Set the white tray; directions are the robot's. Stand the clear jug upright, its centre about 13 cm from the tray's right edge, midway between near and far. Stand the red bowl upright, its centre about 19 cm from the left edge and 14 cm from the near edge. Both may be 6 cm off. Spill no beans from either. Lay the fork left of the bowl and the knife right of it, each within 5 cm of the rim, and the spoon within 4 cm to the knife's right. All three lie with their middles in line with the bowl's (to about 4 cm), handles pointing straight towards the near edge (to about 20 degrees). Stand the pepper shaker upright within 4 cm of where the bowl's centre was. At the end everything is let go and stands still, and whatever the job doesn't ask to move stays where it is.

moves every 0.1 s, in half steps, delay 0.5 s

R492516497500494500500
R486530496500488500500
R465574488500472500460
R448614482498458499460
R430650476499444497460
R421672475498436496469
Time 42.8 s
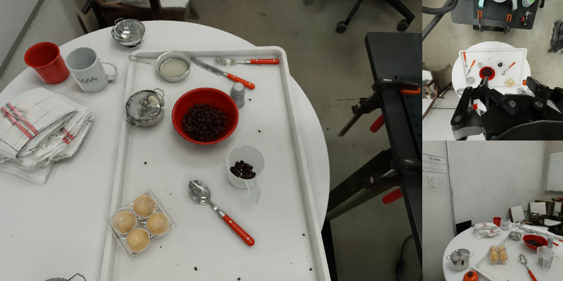C562 R553522329496600494501494400085e674462324

R417680474498434496478
R414682475498432496488
R414680472499432497500
R412678471498432496500
R410676470498432496500
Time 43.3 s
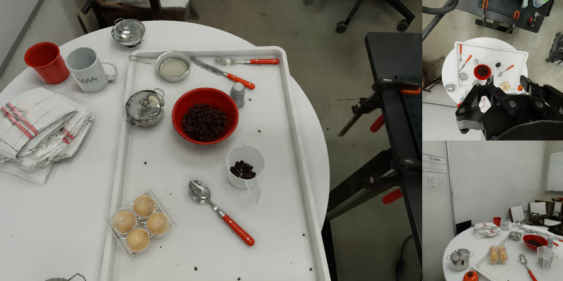C562 R544541325498600493526494404052e664460325

R406674470498432496500
R400674471499430497500
R397674472499430497500
R402674472499436497500
R407674471497440498500
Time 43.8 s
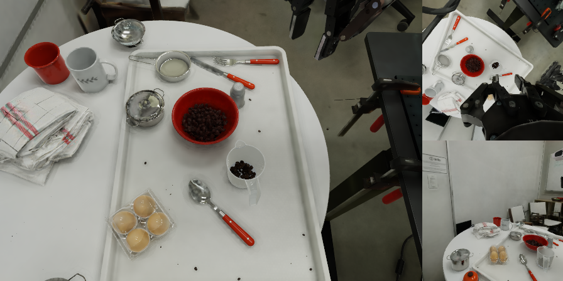C562 R531575320504600494564493424039e636459325

R424660474497454498500
R442644480496466500500
R458602488497480501500
R471564494496490502500
R479530496496496502500
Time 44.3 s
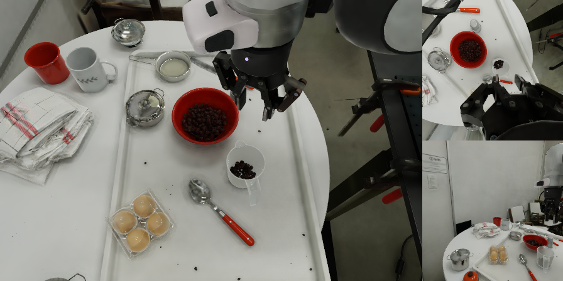C562 R517607316508600498590492457039e607469320

R483510497
R486502496
R489502495
R490504496
R490506496
